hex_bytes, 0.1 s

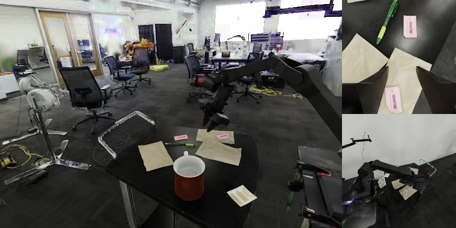R 142 398 722, -40 91 -7, -19 -1 98, 50. Camera 453, -2 41 91, 100 4 0

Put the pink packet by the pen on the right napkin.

9038368A07D087C87C6B6
